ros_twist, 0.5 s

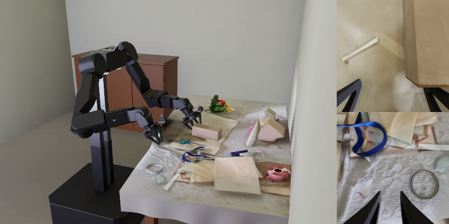R 457 -331 111, 57 -2 -82, -4 -100 0, 29. L 530 118 27, 55 -12 -82, -21 -98 0, 94. Camera 997 -1661 795, -33 88 -34, 94 35 0

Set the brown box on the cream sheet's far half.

right_twist: {linear: {x: 0.000, y: -0.001, z: 0.001}, angular: {x: 0.00, y: 0.00, z: 0.00}}
right_gripper: {position: 0.030}
left_twist: {linear: {x: -0.008, y: -0.007, z: 0.030}, angular: {x: 0.00, y: -0.01, z: -0.01}}
left_gripper: {position: 0.095}
